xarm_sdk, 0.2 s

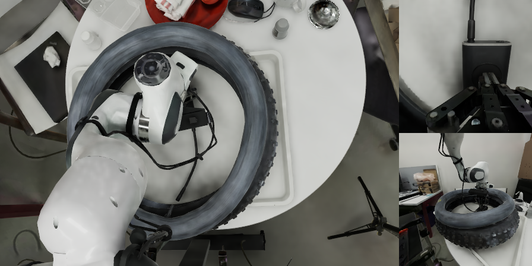R 637 11 72, -1 0 -100, -21 98 1, 0. Camera 459 -137 1045, 9 9 -99, 1 -100 -9
arm.set_servo_cartesian([636.7, 10.7, 71.5, 179.6, -0.7, -168.1])
arm.set_gripper_position(0)

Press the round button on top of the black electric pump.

arm.set_servo_cartesian([638.9, 11.3, 60.5, 179.5, -0.4, -168.1])
